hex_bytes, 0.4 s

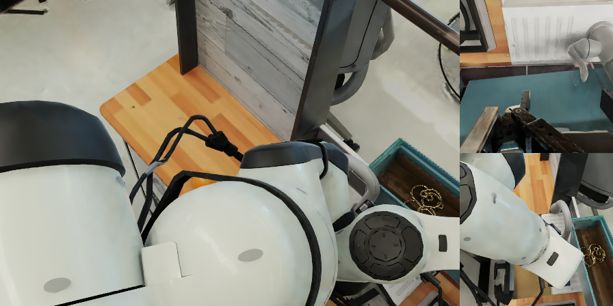R 278 779 273, 36 88 32, -65 -2 76, 77. Camera 1033, 0 87 49, 100 0 0

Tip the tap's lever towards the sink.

8158048A880080080021E
